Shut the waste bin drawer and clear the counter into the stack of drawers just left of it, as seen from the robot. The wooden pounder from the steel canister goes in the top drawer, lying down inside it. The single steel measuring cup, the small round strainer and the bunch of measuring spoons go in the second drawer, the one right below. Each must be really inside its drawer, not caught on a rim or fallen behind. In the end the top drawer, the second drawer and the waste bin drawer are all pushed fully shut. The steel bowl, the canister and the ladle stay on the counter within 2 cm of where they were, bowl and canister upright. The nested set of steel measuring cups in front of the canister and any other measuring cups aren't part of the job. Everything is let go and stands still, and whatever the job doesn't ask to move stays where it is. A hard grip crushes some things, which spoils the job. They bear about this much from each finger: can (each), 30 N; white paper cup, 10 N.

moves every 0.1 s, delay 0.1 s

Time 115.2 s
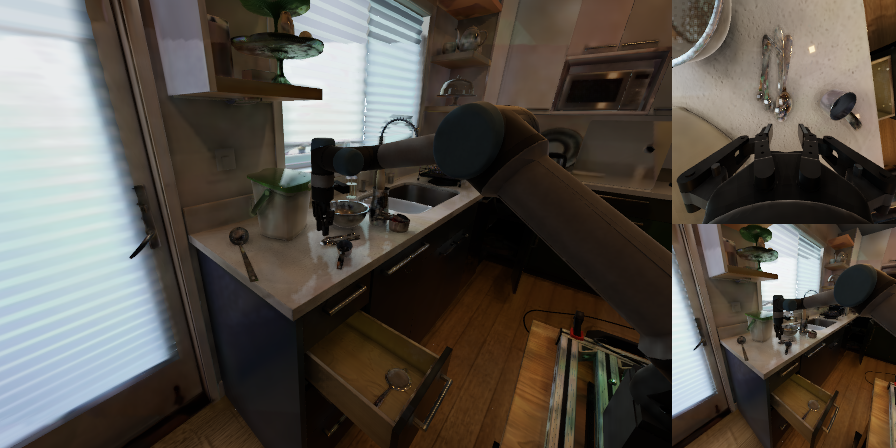C522 R490594467500600500547500412040

R501504503
R501504502
R501504502
R501504502
R501504501
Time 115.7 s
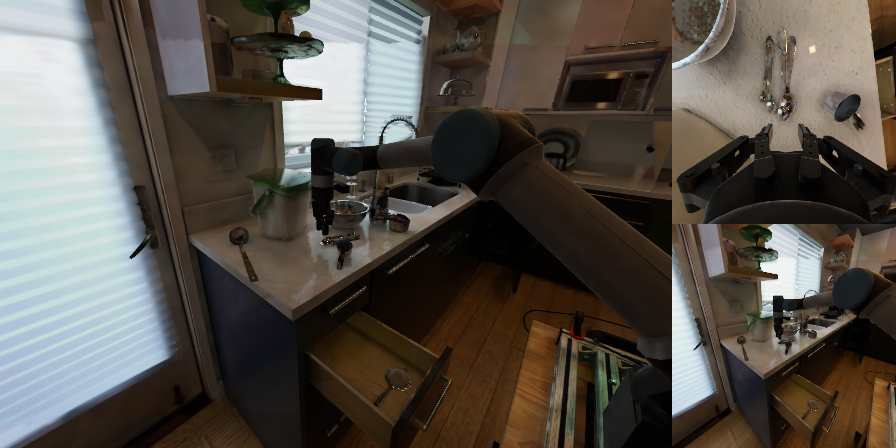C522 R490594468500600500547500412040

R501503501
hold
hold
hold
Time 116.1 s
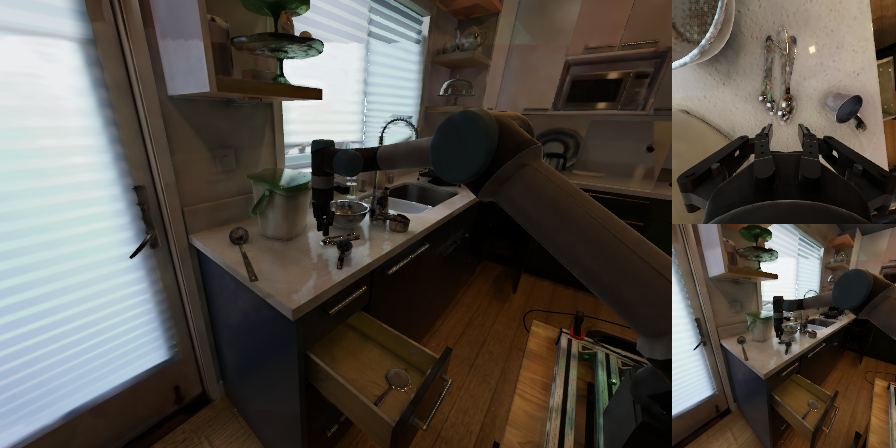C522 R490595468500600500547500412040

hold
R499510500500501500500
R498529500500504500500
R498538500500505500500
R499526499500504499500
